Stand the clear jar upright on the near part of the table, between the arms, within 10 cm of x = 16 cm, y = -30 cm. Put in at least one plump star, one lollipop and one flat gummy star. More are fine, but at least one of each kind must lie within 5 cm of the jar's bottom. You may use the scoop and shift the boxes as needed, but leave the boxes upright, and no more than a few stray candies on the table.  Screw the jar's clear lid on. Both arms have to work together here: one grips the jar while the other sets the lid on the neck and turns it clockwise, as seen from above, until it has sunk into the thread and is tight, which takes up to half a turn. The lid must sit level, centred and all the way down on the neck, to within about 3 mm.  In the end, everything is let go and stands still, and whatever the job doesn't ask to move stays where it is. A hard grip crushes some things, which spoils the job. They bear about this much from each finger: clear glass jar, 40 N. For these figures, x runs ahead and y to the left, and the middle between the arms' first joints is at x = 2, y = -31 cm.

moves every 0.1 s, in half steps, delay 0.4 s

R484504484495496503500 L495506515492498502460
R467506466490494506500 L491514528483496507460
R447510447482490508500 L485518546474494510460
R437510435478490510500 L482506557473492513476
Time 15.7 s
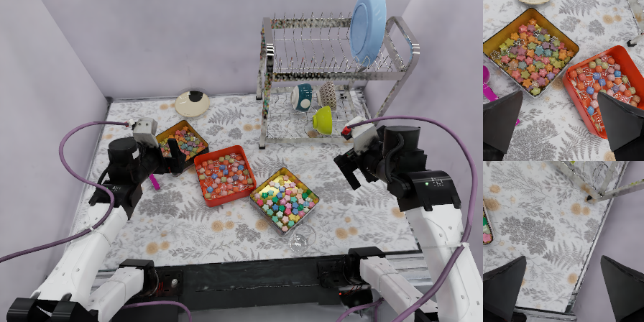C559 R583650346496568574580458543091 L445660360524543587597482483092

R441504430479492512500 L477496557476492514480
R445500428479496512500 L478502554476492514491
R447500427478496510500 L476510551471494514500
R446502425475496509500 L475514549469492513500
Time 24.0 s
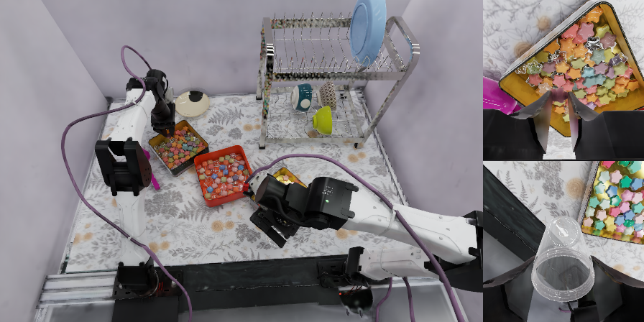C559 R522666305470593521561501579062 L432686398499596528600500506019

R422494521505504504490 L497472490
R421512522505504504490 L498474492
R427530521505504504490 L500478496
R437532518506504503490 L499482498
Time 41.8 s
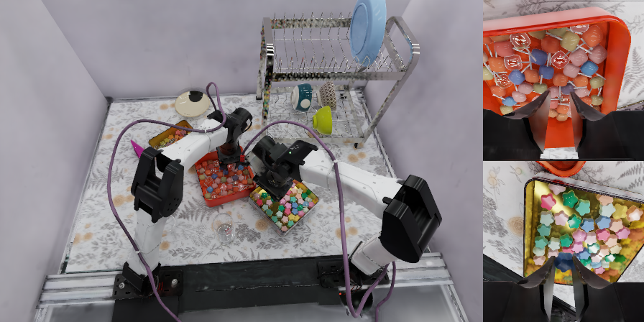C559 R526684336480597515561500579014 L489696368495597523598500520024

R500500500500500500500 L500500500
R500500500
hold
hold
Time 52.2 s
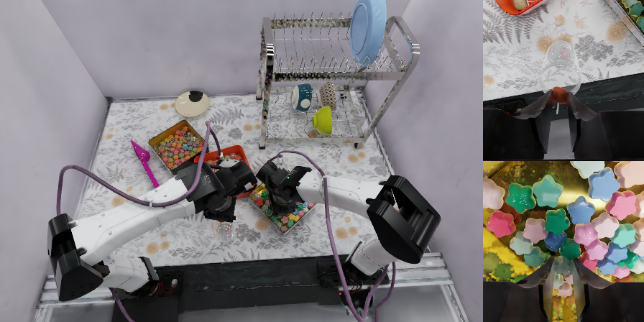C559 R531705329496597522598500519020 L486670314505595531599500484018

R512440489
R511440491
R506440494
R506442494
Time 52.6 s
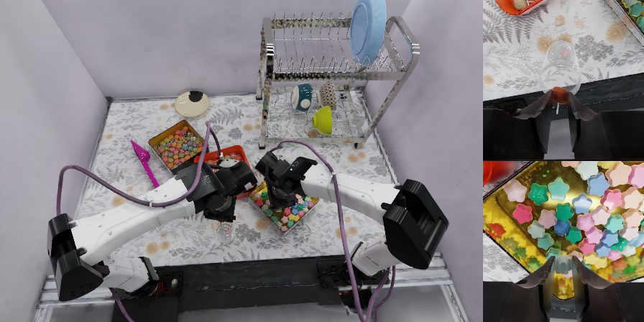C559 R529694331494597524598502519020 L486670314505595531599500484018

R506444494
R506446494
R504446495
R505452497
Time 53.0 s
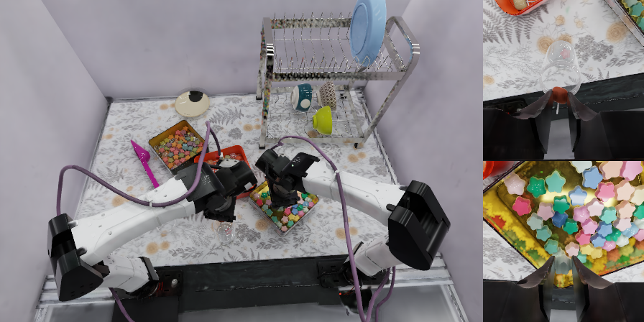C559 R530691330495597523598500519020 L486670314505595531599500484018

R505456497
R504462495
R502464496
R502464499
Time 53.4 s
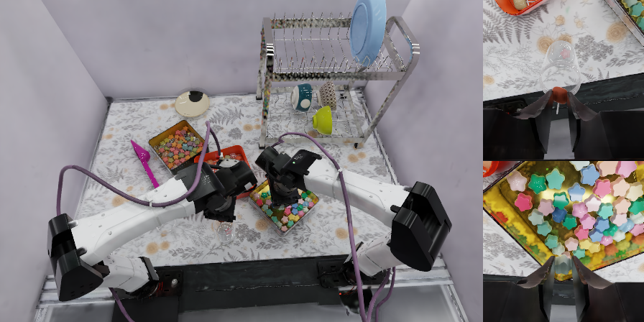C559 R530688330496597522598500519020 L486670314505595531599500484018

R502464499
R500466500
R502478499
R502494496
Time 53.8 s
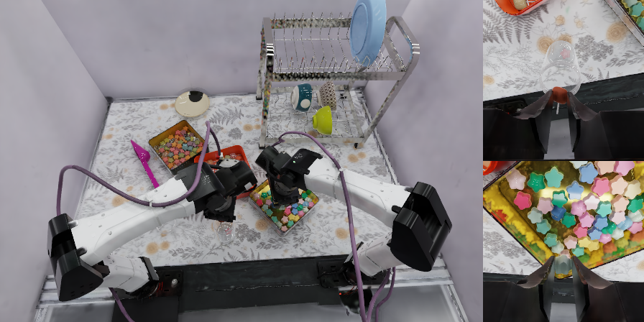C559 R530687329496598522598500518020 L486670314505595531599500484018

R505506497
R502506499
R500506500
R500506500
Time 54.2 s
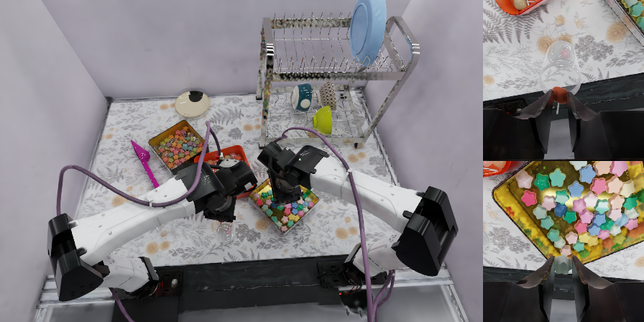C559 R530682330494597524598502518020 L486670314505595531599500484018

R500506500
R500506500
R500506500
R500506500
R500506500
R500506500
R500506500 L500500507
R500506500 L500502512
R500506500 L501514511
L503524510
L502534508
L503540510
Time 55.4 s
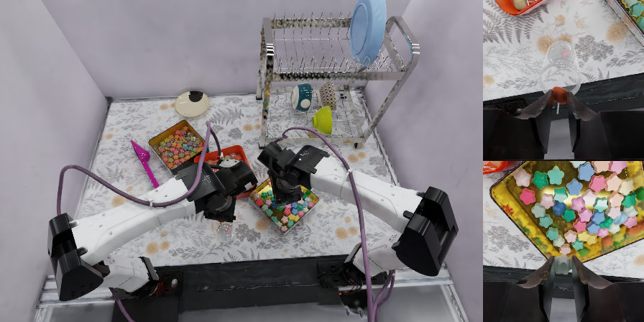C559 R530682329494597524598501518020 L486670314505595530599500484018

L506528510
L510512513503500494490
L510502513503500494514
L506500510503500494510
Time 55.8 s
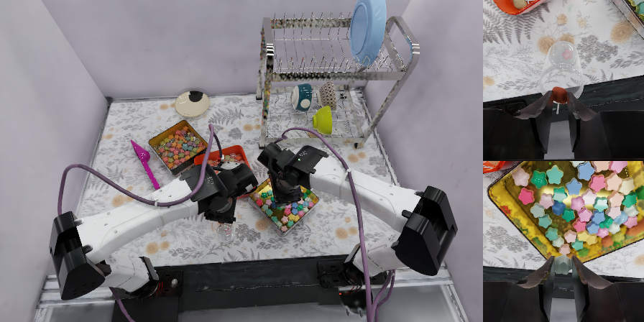C559 R530683329495597523598501518020 L486674314503596529599502484018

L505502509501500495509
L504502507
L503500505
L504498502
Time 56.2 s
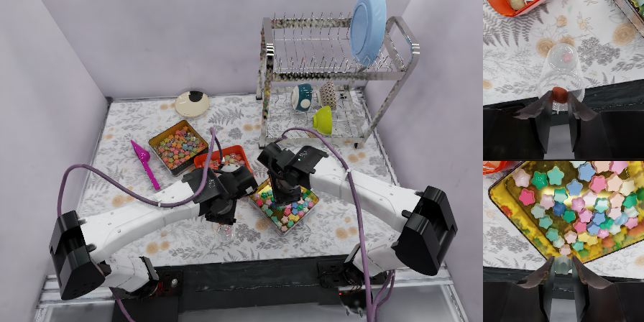C559 R530683329494597523598501518020 L486676314503595530599502484023

L503498501
hold
L499474498
L498450497
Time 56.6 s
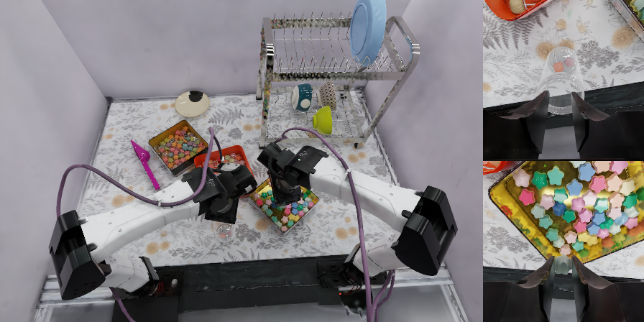C559 R530683329494597523598501518020 L486677315504595530599501484028

L474430499496488500500
L453416502493474500500
L449438499492476502500
L432462493489468504500
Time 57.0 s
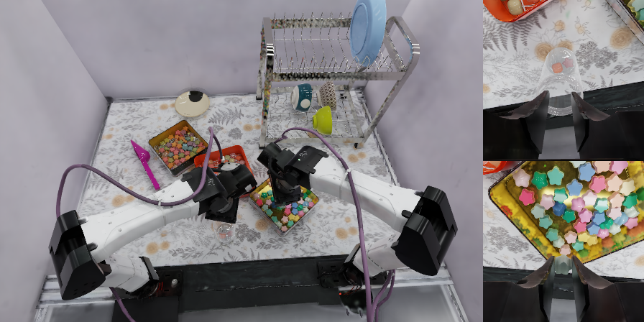C559 R530683329494597523598501518020 L487677316505595530599500484028

L428480491484462504500
L416488495482452501540
L410492496481446499540
R481486495502496499490 L409506490479446500540
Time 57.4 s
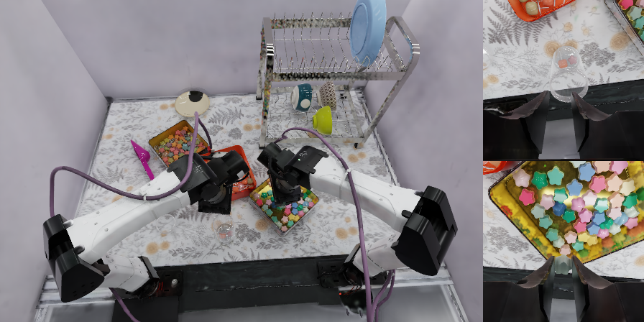C559 R530683329494597523598501518020 L482668318504595530600499492028

R463472487502492499490 L410518487478448499526
R441458481503488501490 L420530486478454499522
R423442477505486501490 L429534485480458498511
R431442480505490501490 L446532487484464496500
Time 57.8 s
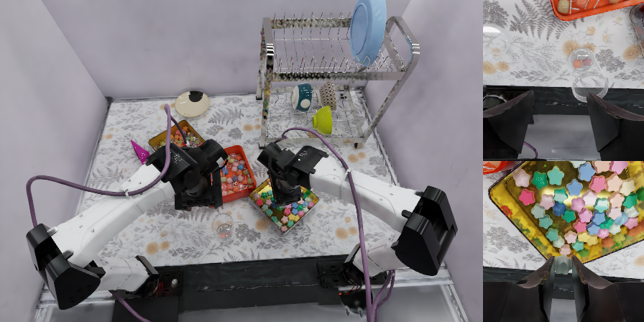C559 R530683329494597523598501518020 L470666320498597525599498514068

R434444478503492498490 L451532491485466495500
R438448476502492496490 L452534497489466493500
R439450475502492496490 L455534503492466493500
R435456471503490498490 L454534503492468493500
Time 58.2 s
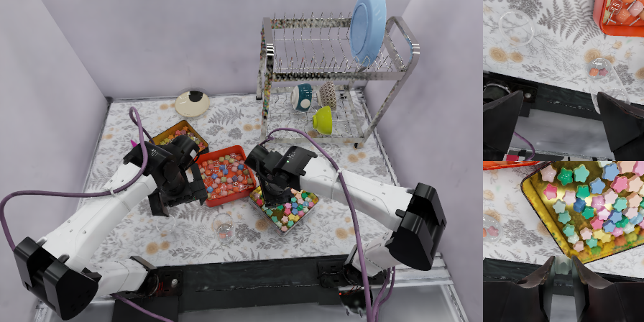C559 R521678327492597524597502525020 L457671320494599515593500537091

R434462469503488498490 L455534505492468491500
R436468472505490497490 L456534507492470491500
R434478473505490497490 L456540504492472491500
R443486477505490497490 L464540505493478492500
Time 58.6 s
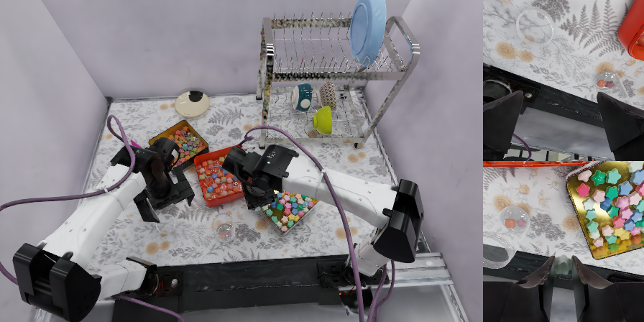C559 R509672323489596525595502532020 L448676320494599508584501554091

R451490482503492498490 L470542503493482492500
R460490486504494500490 L477536504494486494500
R472488491 L486528503494490494500
R477488492504496500490 L493526504495494496500
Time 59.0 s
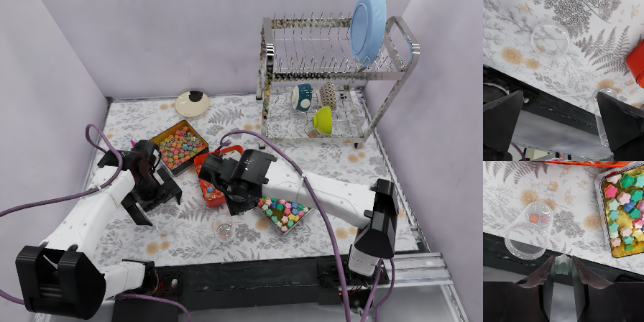C559 R497669318487596525592502538020 L440682320496600504573500568091

R481488495 L498526501495498496500
R481488495 L502526499
R484490496504496500490 L501526497
R485490495 L502522499
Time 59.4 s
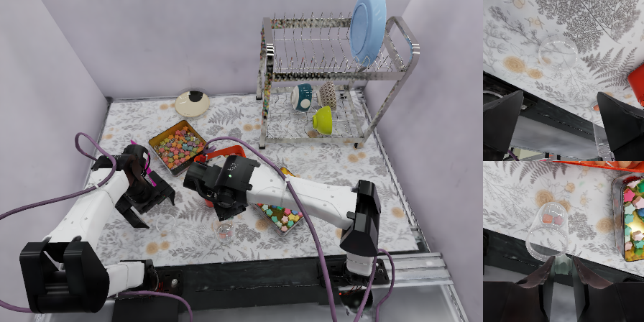C559 R490670316487596525591501542020 L435687321498600502567499574091

R485488495 L501522497496498498500
R482488497 L501522497
R487486498 L502518496
R493486500 L502512496
